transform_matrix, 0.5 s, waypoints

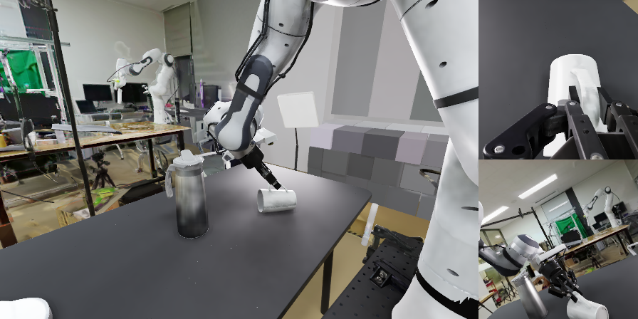R 495 -169 106, -34 -55 -76, -85 52 0, 25. Camera 20 426 430, 71 -63 -30, -66 -75 0
matrix: -0.397 -0.854 -0.335 0.495 -0.652 0.520 -0.552 -0.169 0.646 -0.001 -0.763 0.106; gripper: 0.025

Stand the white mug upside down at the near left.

matrix: -0.389 -0.861 -0.328 0.499 -0.655 0.509 -0.558 -0.168 0.648 -0.002 -0.762 0.099; gripper: 0.033
